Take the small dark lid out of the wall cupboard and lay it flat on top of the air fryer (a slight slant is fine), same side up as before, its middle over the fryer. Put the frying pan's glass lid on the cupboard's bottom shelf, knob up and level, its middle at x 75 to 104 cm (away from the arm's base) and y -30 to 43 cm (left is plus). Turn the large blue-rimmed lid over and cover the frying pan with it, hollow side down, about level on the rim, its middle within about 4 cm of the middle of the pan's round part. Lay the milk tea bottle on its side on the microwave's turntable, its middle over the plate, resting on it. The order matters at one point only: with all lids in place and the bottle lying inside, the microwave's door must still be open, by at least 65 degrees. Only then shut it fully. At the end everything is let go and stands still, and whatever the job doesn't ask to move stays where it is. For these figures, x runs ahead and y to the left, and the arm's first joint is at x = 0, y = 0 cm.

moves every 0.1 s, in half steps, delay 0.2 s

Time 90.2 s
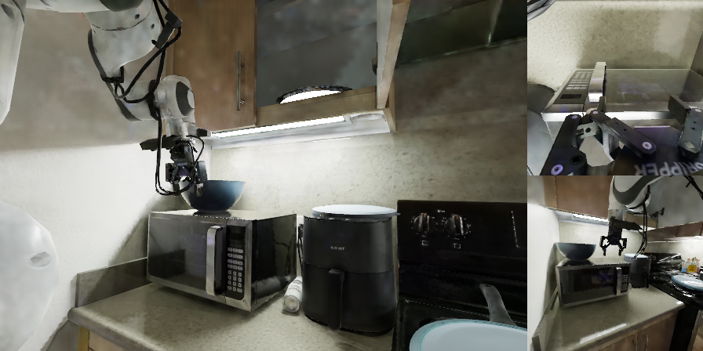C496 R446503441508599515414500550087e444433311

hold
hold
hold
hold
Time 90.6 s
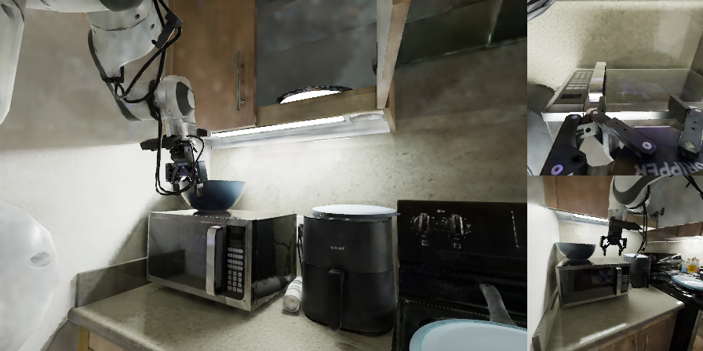C496 R446503441508599515414500550087e444433311

hold
hold
hold
hold
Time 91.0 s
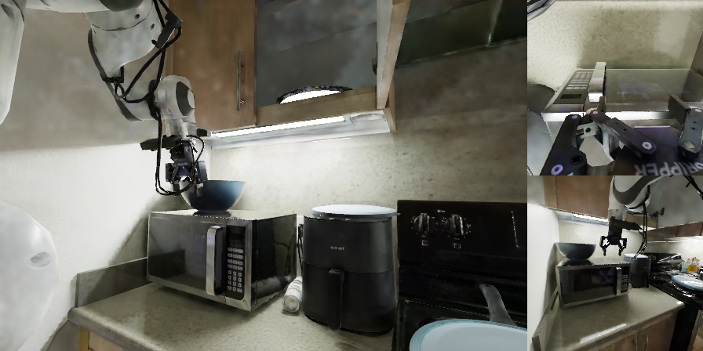C496 R446503441508599515414500550087e444433311

done
